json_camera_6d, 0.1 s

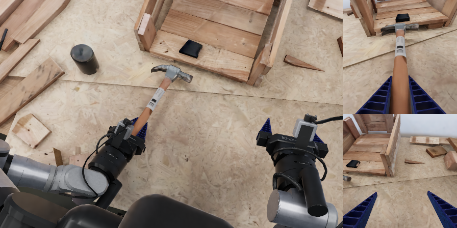R 310 29 889, 17 -65 74, 98 19 -5, 103. L -96 26 1074, 45 -65 62, 87 48 -13, 33. Camera 1120, 0 -25 -97
{"right": {"position": [0.310, 0.029, 0.889], "rotation": [0.110, -0.735, -0.669, 0.980, 0.194, -0.052], "gripper": 0.103}, "left": {"position": [-0.096, 0.026, 1.074], "rotation": [0.214, -0.594, -0.776, 0.869, 0.479, -0.127], "gripper": 0.033}}

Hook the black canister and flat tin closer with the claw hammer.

{"right": {"position": [0.310, 0.029, 0.889], "rotation": [0.110, -0.735, -0.669, 0.980, 0.194, -0.052], "gripper": 0.103}, "left": {"position": [-0.057, 0.033, 1.089], "rotation": [0.192, -0.589, -0.785, 0.889, 0.443, -0.115], "gripper": 0.000}}
